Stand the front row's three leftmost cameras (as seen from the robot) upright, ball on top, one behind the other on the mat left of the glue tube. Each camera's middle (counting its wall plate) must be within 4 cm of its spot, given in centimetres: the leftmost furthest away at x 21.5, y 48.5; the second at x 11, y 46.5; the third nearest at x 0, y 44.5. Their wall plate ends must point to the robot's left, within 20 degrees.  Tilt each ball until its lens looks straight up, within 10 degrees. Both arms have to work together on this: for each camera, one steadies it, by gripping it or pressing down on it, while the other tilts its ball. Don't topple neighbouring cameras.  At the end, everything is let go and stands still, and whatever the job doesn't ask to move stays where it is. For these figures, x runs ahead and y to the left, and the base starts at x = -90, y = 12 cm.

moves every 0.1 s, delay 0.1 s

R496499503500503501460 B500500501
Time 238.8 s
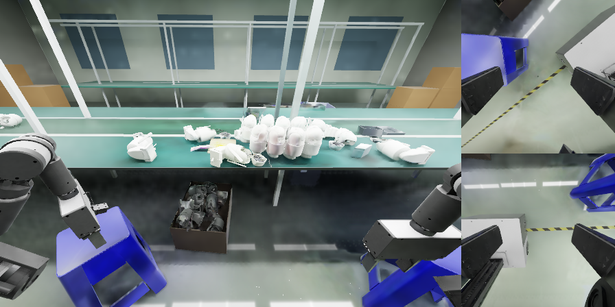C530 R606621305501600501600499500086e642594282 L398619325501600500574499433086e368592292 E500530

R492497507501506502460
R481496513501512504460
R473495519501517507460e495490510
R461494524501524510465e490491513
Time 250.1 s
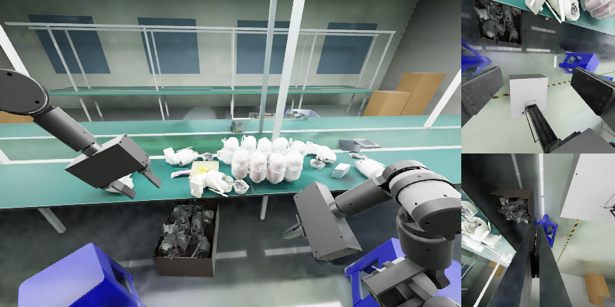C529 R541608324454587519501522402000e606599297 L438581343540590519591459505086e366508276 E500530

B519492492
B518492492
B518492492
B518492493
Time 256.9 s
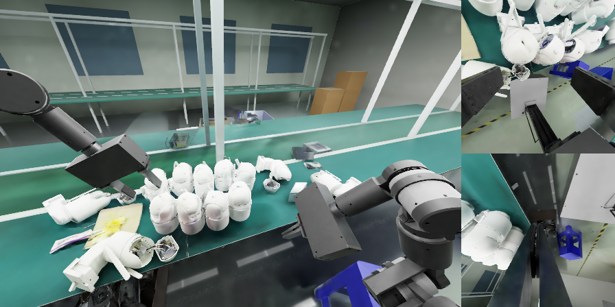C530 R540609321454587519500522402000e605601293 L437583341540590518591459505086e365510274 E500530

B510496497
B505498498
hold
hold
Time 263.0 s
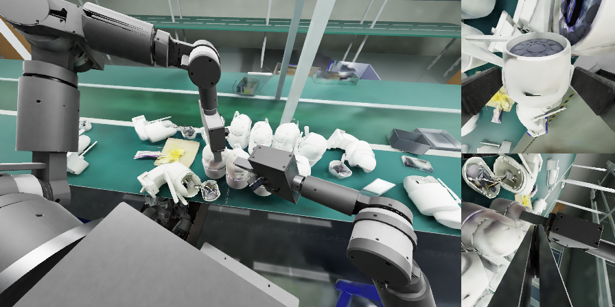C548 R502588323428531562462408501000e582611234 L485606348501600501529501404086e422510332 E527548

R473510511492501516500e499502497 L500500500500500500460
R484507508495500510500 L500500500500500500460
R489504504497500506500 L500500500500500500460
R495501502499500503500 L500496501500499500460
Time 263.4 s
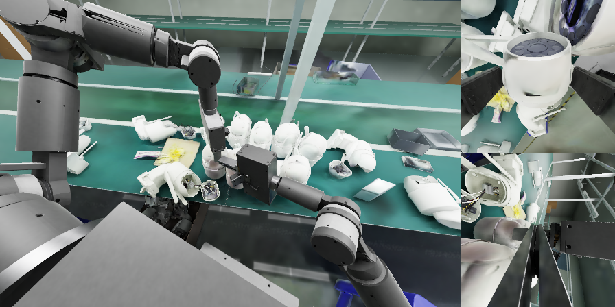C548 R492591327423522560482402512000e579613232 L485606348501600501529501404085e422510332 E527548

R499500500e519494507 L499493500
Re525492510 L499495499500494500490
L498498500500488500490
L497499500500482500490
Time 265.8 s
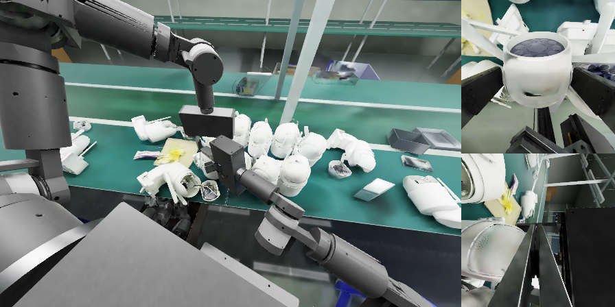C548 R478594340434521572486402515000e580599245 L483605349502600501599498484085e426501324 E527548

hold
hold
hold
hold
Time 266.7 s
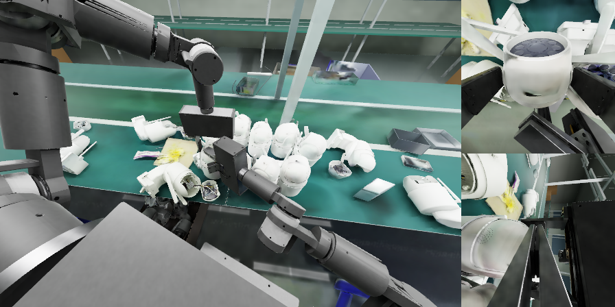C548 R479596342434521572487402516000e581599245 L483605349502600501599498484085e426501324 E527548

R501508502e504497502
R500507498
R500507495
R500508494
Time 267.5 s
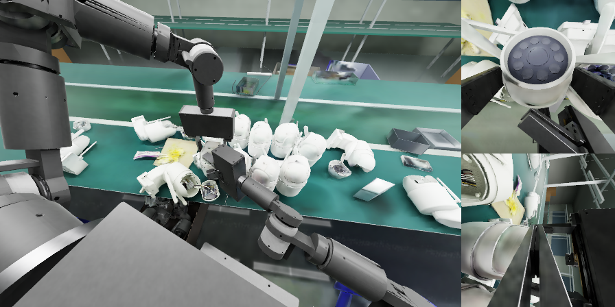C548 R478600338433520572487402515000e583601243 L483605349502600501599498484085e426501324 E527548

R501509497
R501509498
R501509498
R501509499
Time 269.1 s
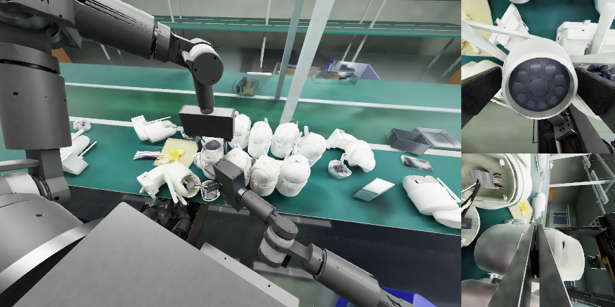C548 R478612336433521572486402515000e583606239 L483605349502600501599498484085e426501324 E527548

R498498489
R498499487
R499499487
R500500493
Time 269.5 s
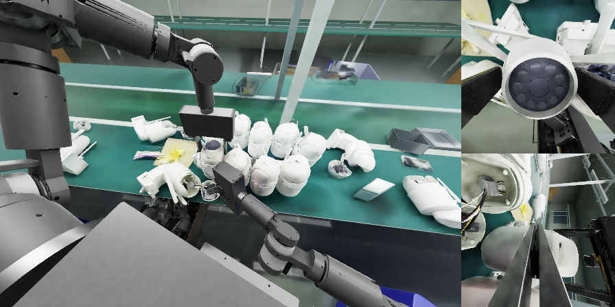C548 R478611332434521572487402516000e583608237 L483605349502600500599498484085e426501324 E527548

hold
hold
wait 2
R504496496500499499500 L500493500
R507493491500498499500 L500486500
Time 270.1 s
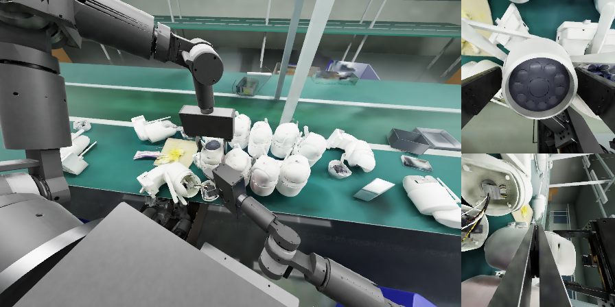C548 R479611330434521572486402516000e585608236 L483605348501600500599499484085e426501323 E527548

R514489485500495500500 L500472501
R518486480500493500500 L500459501
R524485482500495500500 L499448501501500500490
R526485484500497500500 L498442502
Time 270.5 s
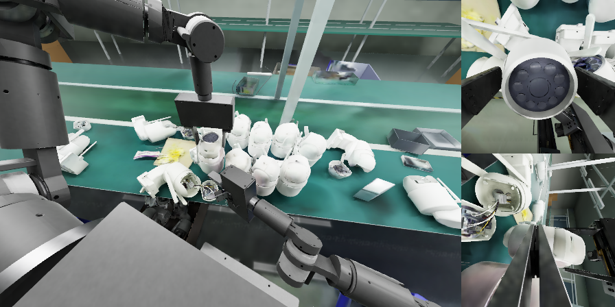C548 R484606323429521567485402515000e597605238 L482592348500600500599500485085e424498321 E527548

R528485489500500500500 L488452505501498500490e486496497
R531485494500502500500 L479464508501496500490e480499502
R532486497500504500500 L464480514500493500490
R532486498500505499500e516504487 L454491519500491500490
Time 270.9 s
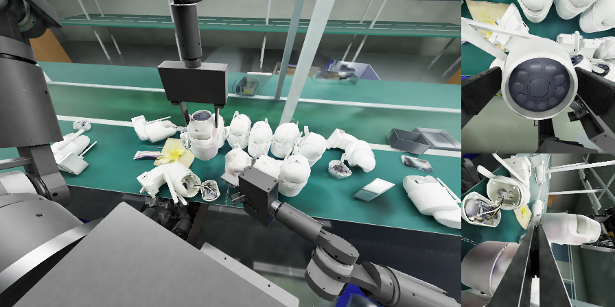C548 R496600318429521567485402515000e609602236 L476575351500600500599500489085e417496319 E527548

R532486498500505499500e514505486 L446497522500489500490
R531486498500505501500 L444500523500489500490
R528491503500504500500 L443501523500489500490
R524496508500503500500 L442501522500489500490
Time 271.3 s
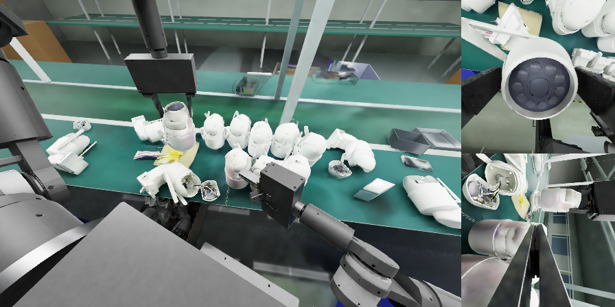C548 R509595318434521572485402516000e615602232 L453574360499600500600501505085e400498320 E527548

R515502511 L442500523501489500490
R507507512 L443500523501489499490
R502505507e496505498 L443501523500489499490
R500501502e496505498 L442501523500489500490
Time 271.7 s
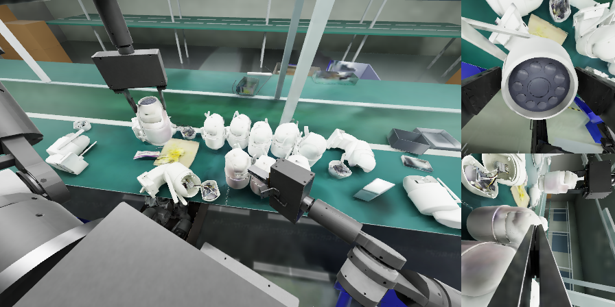C548 R515596322435521573486402516000e619601230 L428574370500600500598500522085e385504320 E527548

L442502523500489500490
L443502523500489500490
L443506524500490500490
L442509524501491500490
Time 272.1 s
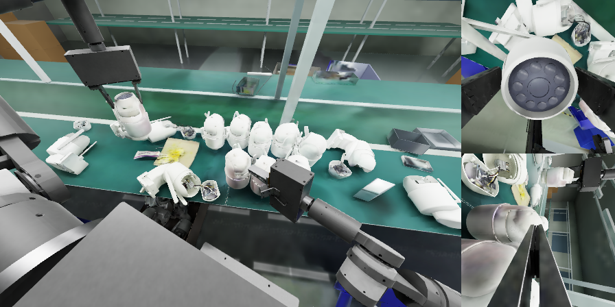C548 R515596322435522573485402516000e618602230 L404576380500600500593500537085e376510321 E527548

L443515525501494500490
L445519527500496500490
L447524527
L448527527
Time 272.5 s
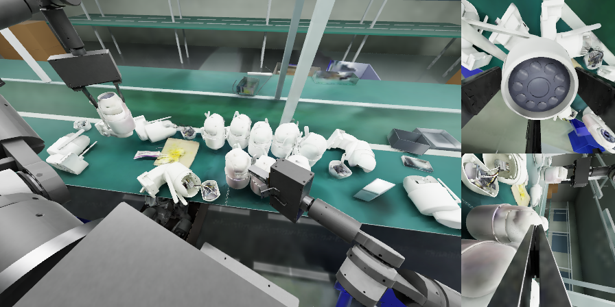C548 R515596322435522573485402516000e618602230 L380583391500600500590500544085e374518326 E527548

L458530523
L468533520
L482533513
L494533507
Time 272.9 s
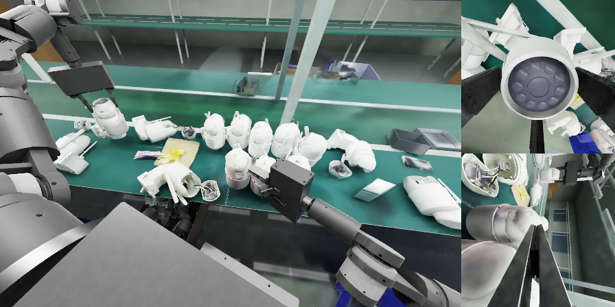C548 R515596322435522573485402516000e618602230 L364595401499600501590500545085e382527336 E527548

L499523504
L499515502
L499510501
L499508500
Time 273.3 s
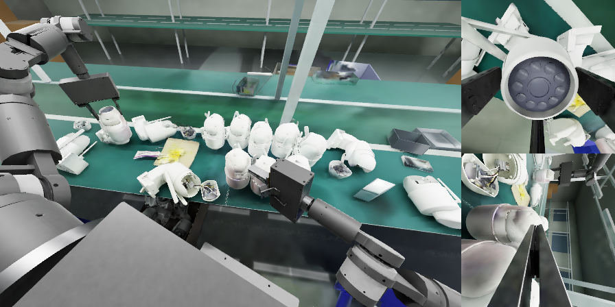C548 R515596322435522573485402516000e618602230 L363605402500600500590500544085e381532338 E527548

L499504500
hold
L500500500500500500514
hold
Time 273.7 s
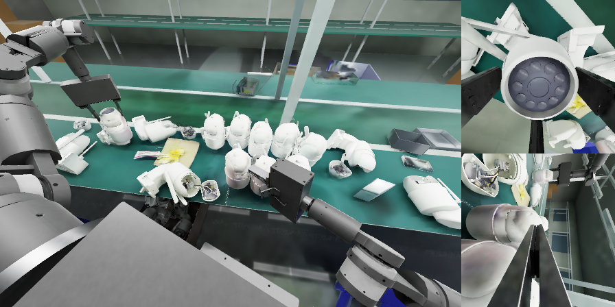C548 R515596322435522573485402516000e618602230 L363606402500600500589500545085e380532337 E527548

hold
hold
hold
hold
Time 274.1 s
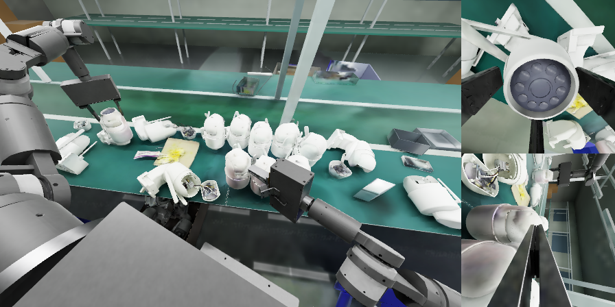C548 R515596322435521573485402516000e618602230 L363606402499600500589500545088e381532337 E527548

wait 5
L500493500
L500486500
L501474500
L502466500
L512473494
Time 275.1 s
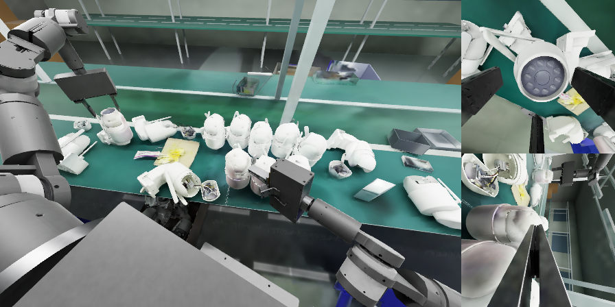C548 R515596323435521573486402516000e618602230 L363598402499600501589500545088e383530338 E527548

Re500501502 L521481489e474474474
Re500504503 L535487481e464480466
L545492474
L553492470
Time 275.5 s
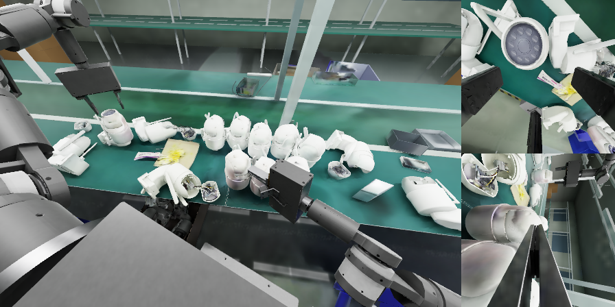C548 R515597323435521573486402516000e617603229 L375593395499600500589501545088e375523330 E527548

L556492468
L556493468
L556493468
L557493467500500500500
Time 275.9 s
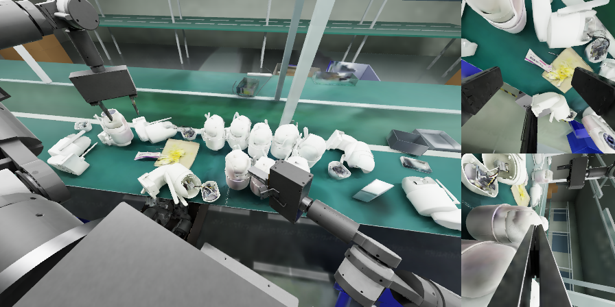C548 R515598322435522573486402516000e617604229 L398591381499600500589501545088e368520323 E527548

L558494467
L558495469
L559496470500500500500
L559498471e536475495
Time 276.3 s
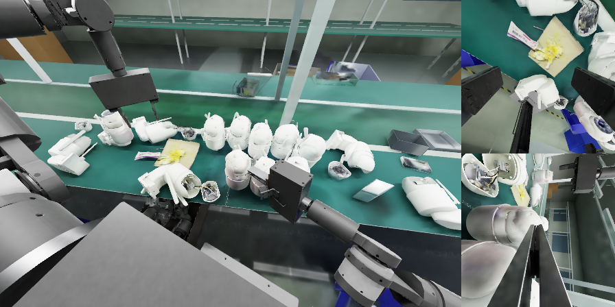C548 R515598322435522573486402516000e617604229 L423588368500600500589500546088e375511321 E527548

L560499472e541476495
L560500473
L561501474500500500500e549483495
L562502476e553487494
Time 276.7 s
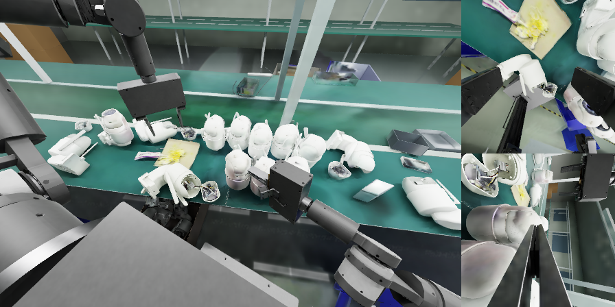C548 R515598322435522573486402516000e617604229 L448588356500600500589500546088e393501321 E527548

L562502477500499500500e555492494
L563506478
L563506478
L563506479
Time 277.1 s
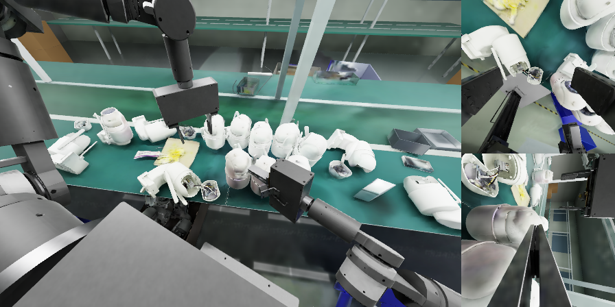C548 R515596322435521573486402516000e618603230 L475587346500600500588500547088e415496318 E527548

L563507479
L555510484e546517503
L547513488e539521506
L531511493
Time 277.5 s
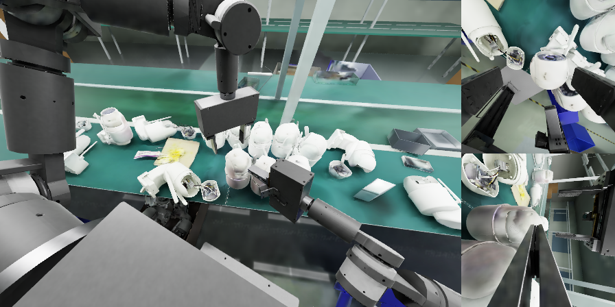C548 R515596322435522573486402516000e618603229 L500590339501600500588499547087e437500317 E527548

L518508496
L508503499
L502502499e499504505
Le497502505
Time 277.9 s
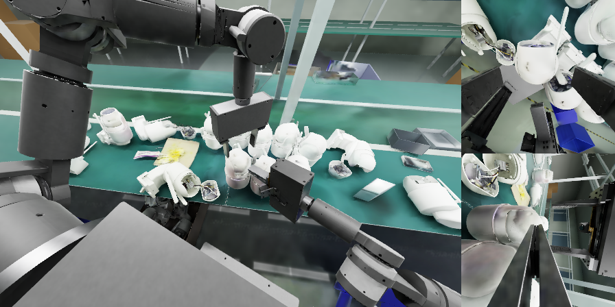C548 R515596322435522573486402516000e618603230 L507592337500600500588500547087e444504318 E527548

hold
hold
hold
L500505501500498500500
L499510501500497500500
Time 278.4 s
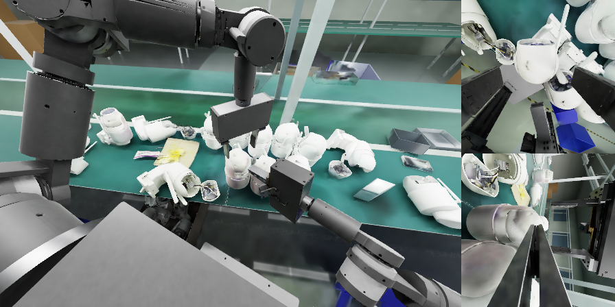C548 R515596322435522573486402516000e618603230 L507593337500600500588500547087e444504319 E527548

L498517501500497499500
L498523501
L499524501e500510510
L500522500e501511509
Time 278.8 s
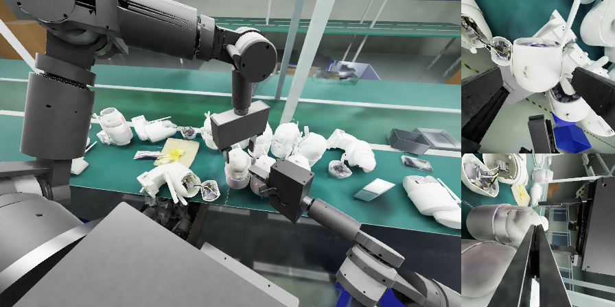C548 R515596322435522573486402516000e618603230 L506600338501600500586499550087e443506320 E527548

L500516500
L500509500
R497500504500503500500 L500504500
R494499508500505500500
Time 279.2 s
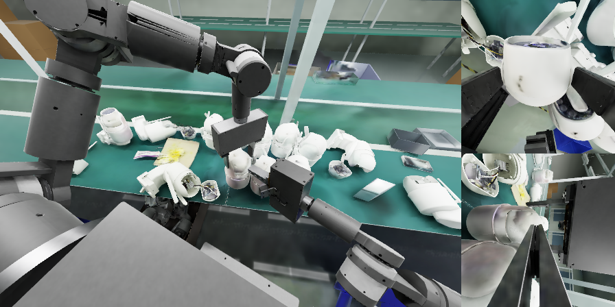C548 R515596323436521574486402516000e616603230 L507605337501600500587499550087e444508323 E527548

R490497512500507500500 L500501500500499500460
R488497516500509500500 L500501500500499500460
R486496517500509500500 L500500500500500500460
R486496517500509501500e460510506 L500500500500500500460
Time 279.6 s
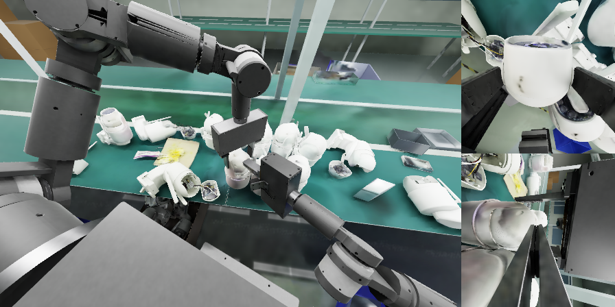C548 R511595329445522580487402518000e606607233 L506606337501600500586499551086e444508323 E527548

R489497513500508501500e468508504 L500500500500500500460
R491498509500506500500 L500499500
R496499505
R498500501
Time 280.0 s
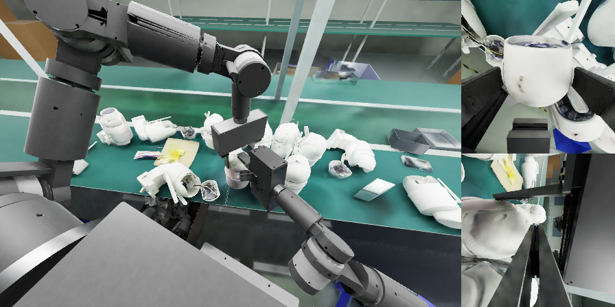C548 R507593334453521586490402519000e594609235 L506606337501600500586499551086e444508323 E527548

hold
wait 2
R503505502
R504510504
R503511504
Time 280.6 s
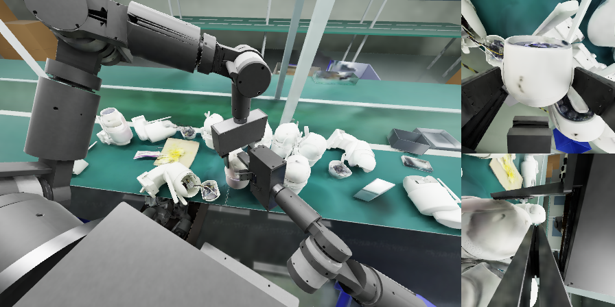C548 R507594335454521586490402518000e594609235 L506606337501600500586499551086e444508323 E527548

R501510502
R501509500
R501508498e507501498
R502508496e509500498
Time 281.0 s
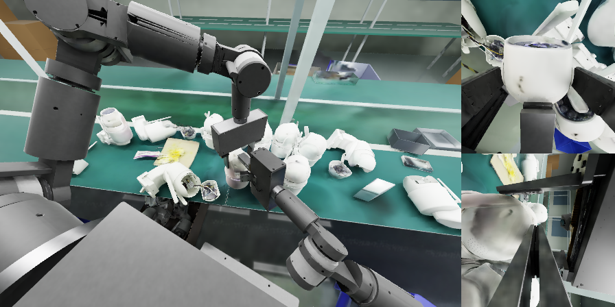C548 R508596335453520586490402517000e594610233 L506606337501600500586499551086e444508323 E527548

R504507494
R504508494
R504509494
R503510494
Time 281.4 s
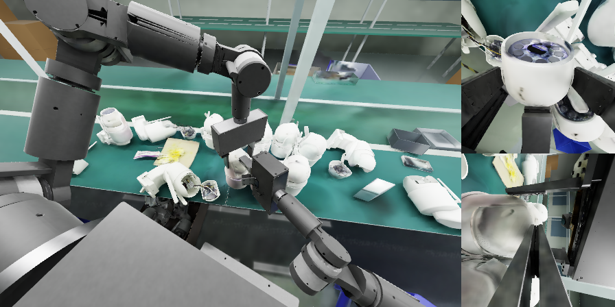C548 R509597333453519586490402516000e597611232 L506606337501600500586499551086e444508323 E527548

R503511494
R503511495
R503512496
R502513497
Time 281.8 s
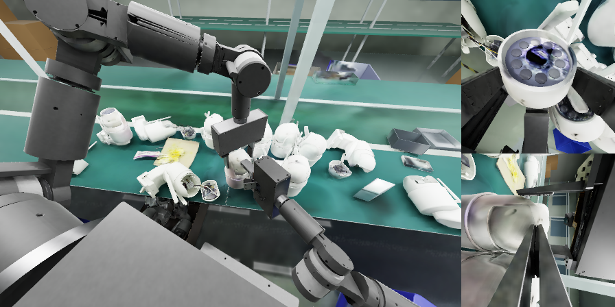C548 R510599331453518586490402516000e598613229 L506606337501600500586499551086e444508323 E527548

R502514497
R502511498
R502510499
R501509499
